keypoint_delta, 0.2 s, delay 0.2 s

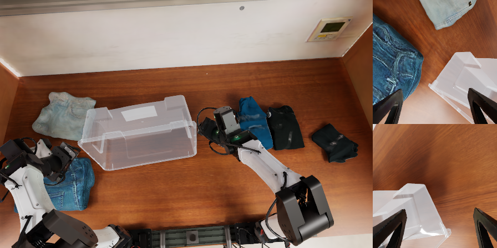R 77 842 321, -35 82 46, 81 51 -29, 79. L -417 800 198, 13 90 41, 59 -40 70, 79. Camera 955, -1 92 38, 100 1 0

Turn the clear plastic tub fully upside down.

R497485565466481475431504425 L486496558514498497554504464
